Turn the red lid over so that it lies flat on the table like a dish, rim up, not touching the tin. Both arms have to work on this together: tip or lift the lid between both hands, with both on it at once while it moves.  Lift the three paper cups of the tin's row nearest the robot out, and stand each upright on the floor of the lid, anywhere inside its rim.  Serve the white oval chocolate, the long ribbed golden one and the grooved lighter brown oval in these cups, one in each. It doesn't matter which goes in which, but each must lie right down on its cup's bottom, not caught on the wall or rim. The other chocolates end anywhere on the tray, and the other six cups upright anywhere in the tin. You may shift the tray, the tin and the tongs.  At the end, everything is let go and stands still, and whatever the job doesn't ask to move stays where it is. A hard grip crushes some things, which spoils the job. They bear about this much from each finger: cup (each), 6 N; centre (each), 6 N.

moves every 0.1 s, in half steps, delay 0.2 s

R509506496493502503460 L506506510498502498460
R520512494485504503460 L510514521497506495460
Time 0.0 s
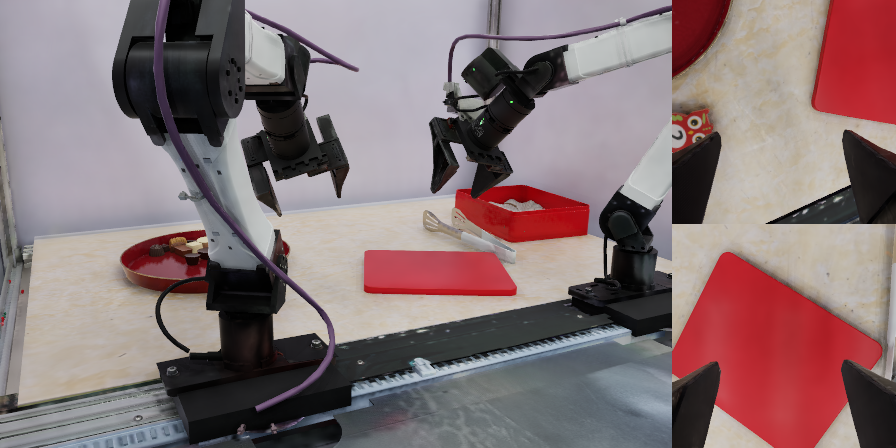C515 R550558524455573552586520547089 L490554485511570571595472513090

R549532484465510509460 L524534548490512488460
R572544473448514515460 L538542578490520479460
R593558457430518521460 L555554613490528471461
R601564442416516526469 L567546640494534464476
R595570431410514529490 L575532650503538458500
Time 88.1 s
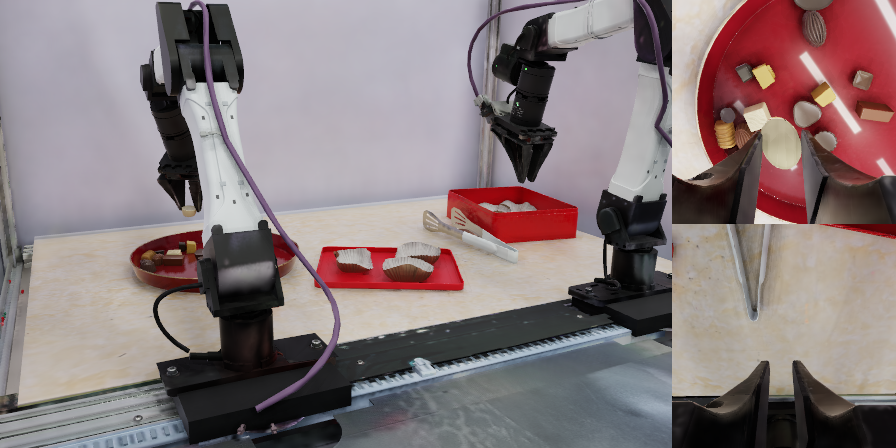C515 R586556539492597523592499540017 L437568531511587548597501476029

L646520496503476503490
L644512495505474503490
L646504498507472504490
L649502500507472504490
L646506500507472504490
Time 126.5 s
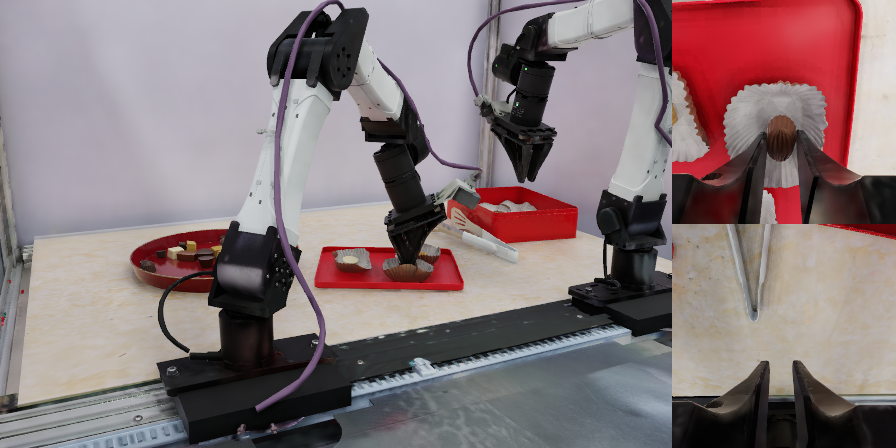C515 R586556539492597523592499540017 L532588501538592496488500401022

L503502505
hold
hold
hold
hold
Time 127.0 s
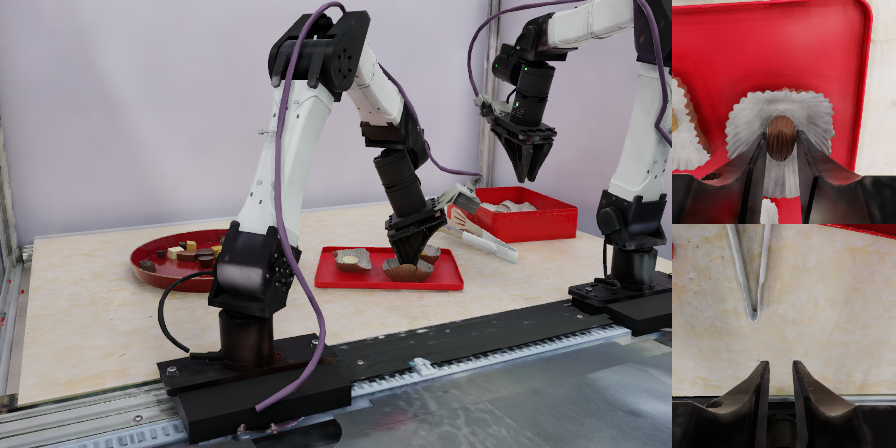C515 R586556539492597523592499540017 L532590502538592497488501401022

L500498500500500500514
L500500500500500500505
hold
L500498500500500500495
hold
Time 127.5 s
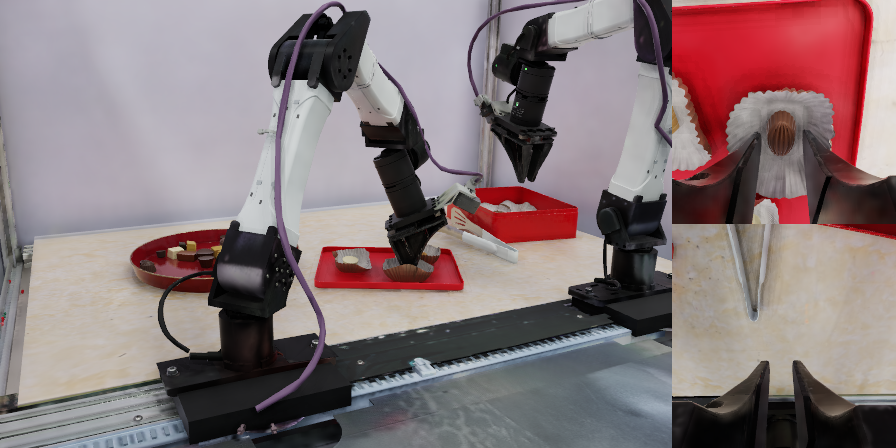C515 R586556539492597523592499540017 L532590502539592497488502401029

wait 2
L500486500
L500474500
L500450500
L500426500
L487390501502492500500
L471366500502484498500
L425364489502458500500
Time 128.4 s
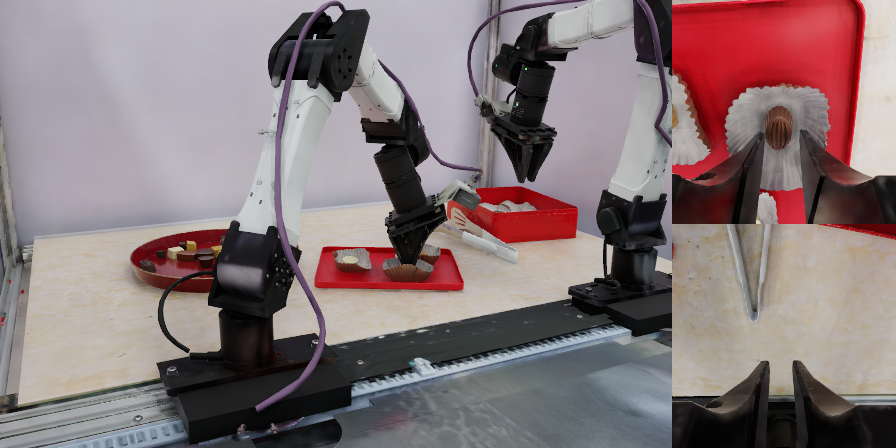C515 R586556539492597523592499540017 L532587502538592495488500401026

L385370483502432500500
L351390477499414504500
L339416470494406507500
L361440473494416509500
L383456474492426508500
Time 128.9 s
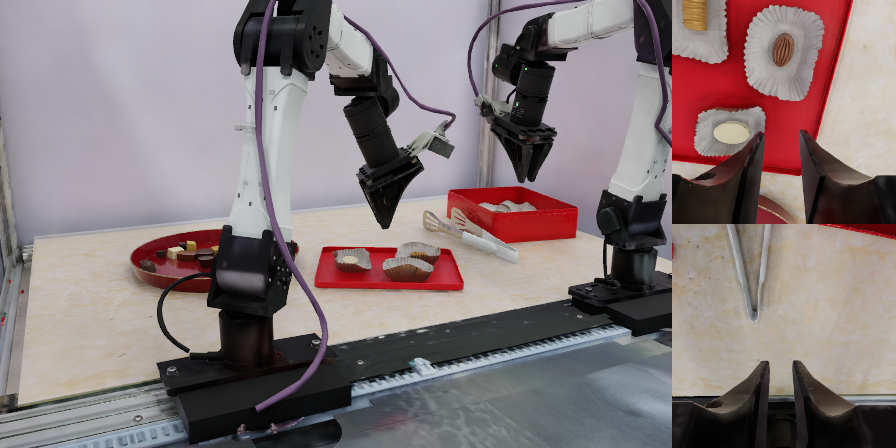C515 R586556539492597523592499540017 L518567501540591508515502401026

L415468477494444509500
L436474482496458509500
L458482485498472508500
L470486487498482508500
L476488489498486508500
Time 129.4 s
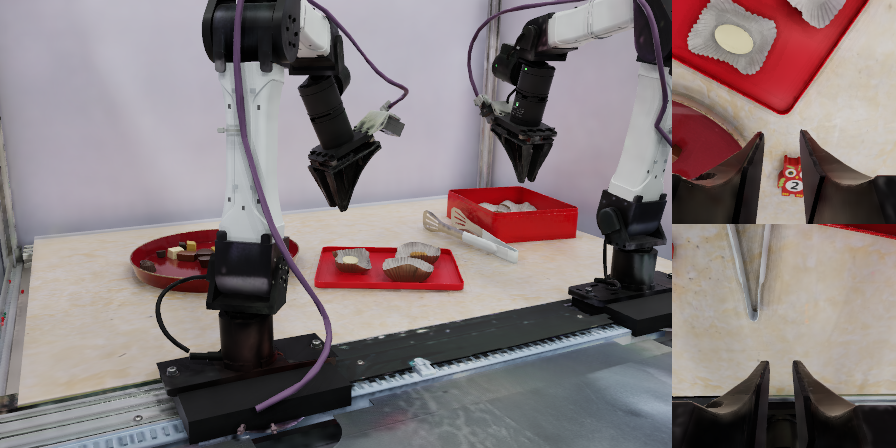C515 R586556539492597523592499540017 L502560498535592518548499412026

L477488491500488508500
L479488493501490506500
L479486493503490507500
L483488494503492507500
L489490495501494504500
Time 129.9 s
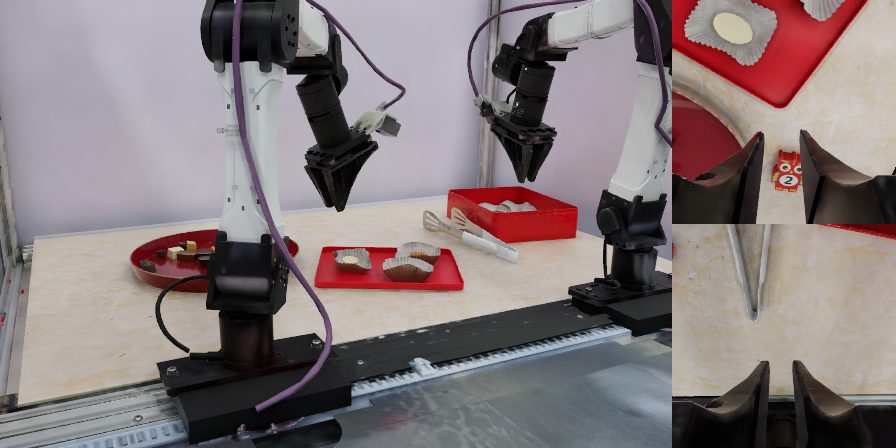C515 R586556539492597523592499540017 L501560498533593518551498414026

L495496497
L498504500
hold
L502504502
L502504502
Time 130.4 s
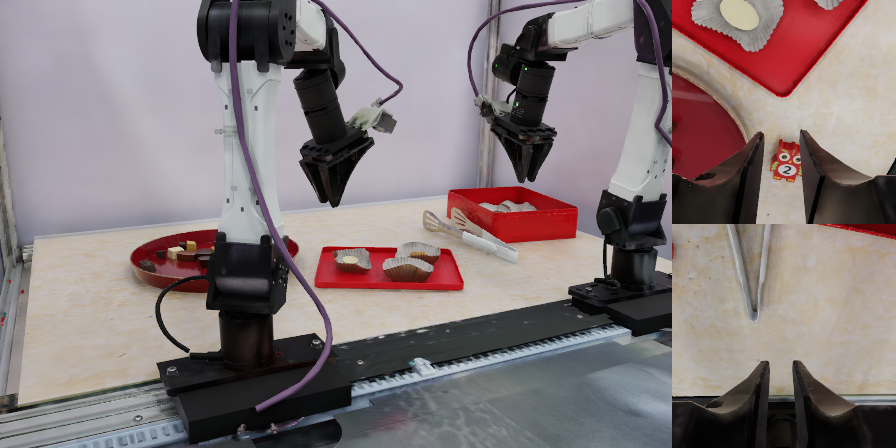C515 R586556539492597523592499540017 L499558497530593520554501416026

L502504502
hold
L502504502
L502502502
hold
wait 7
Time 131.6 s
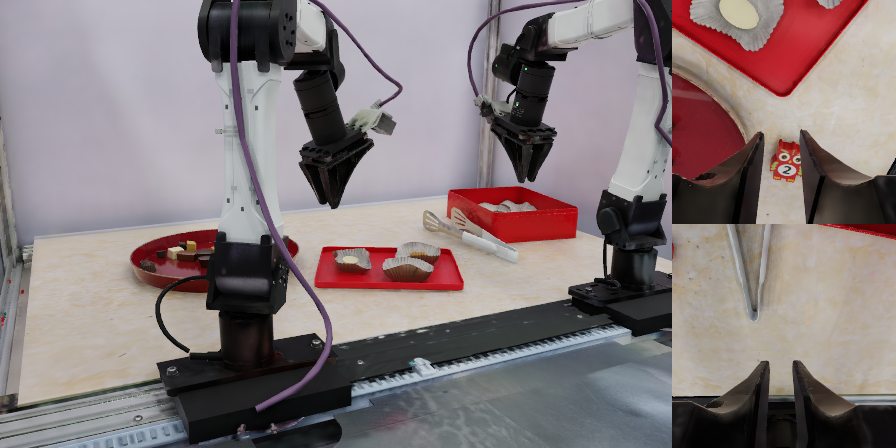C515 R586556539492597523592499540017 L498559497530593520555500416026

hold
hold
hold
hold
hold
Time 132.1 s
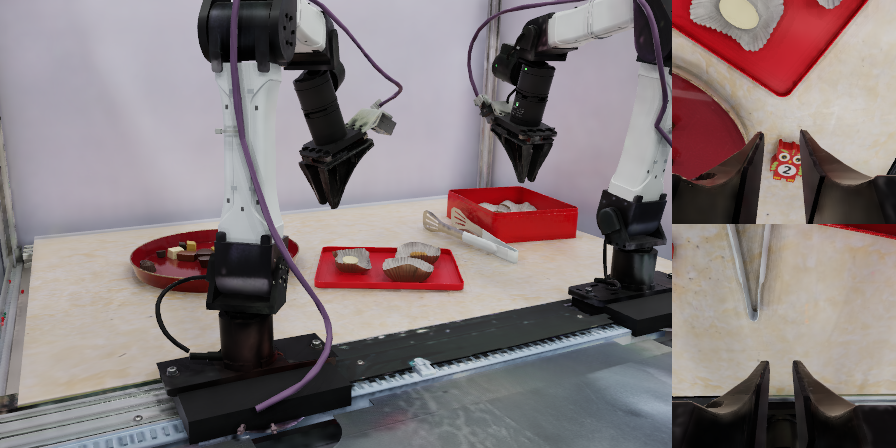C515 R586556539492597523592499540017 L498559497530593520555500416026

hold
hold
hold
hold
hold
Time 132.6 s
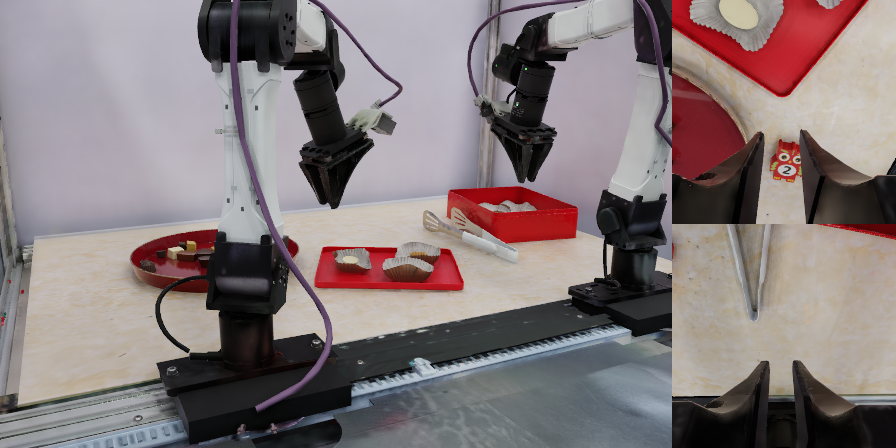C515 R586556539492597523592499540017 L498559497530593519555500416026

done
